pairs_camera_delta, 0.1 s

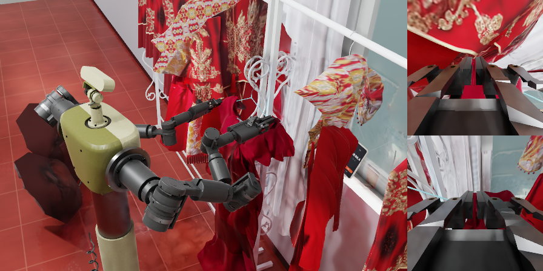R 289 -69 1929, 81 -34 48, 59 50 -63, 6. L 71 -163 2189, 68 -34 64, 44 -51 -74, 6. Base. Camera 2298, 0 -83 -56

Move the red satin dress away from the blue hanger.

R: position x=-2 y=-2 z=+0 rotation rx=+0.2 ry=-0.2 rz=+0.2 grip=-6 | L: position x=+3 y=-2 z=-5 rotation rx=+3.2 ry=-0.9 rz=+2.1 grip=-6 | base forward=+0 left=+0 turn_left=+0.0
